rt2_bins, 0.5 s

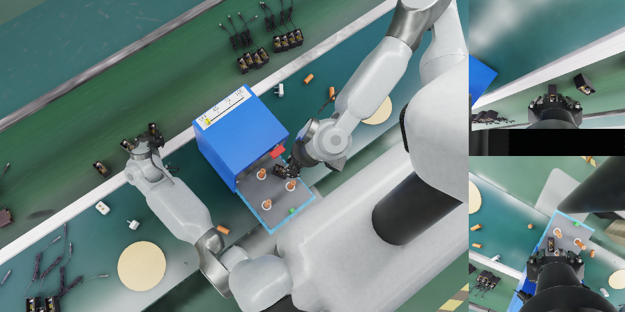R 225 -56 160, 15 9 -98, -50 86 0, 36. L 605 200 26, 56 -31 -76, 48 88 0, 26. Camera 89 247 1242, 22 -18 -96, -58 -81 1

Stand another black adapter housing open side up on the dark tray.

0 130 118 125 127 130 128 153 128 128 132 128 128 128 213
